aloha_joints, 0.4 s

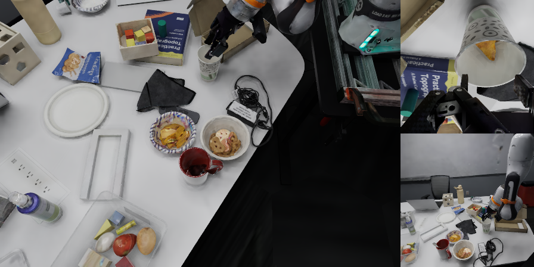R joints 26 27 -11 -150 0 205 11, 505 107 136, 46 3 -89, -8 100 -1, 60. Camera 479 749 785, 3 -45 -89, -100 -9 1
[0.456, 0.474, -0.200, -2.624, 0.001, 3.582, 0.193, 0.69]

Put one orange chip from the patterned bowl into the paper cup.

[0.308, 0.239, -0.081, -2.426, 0.001, 2.845, 0.119, 1.00]
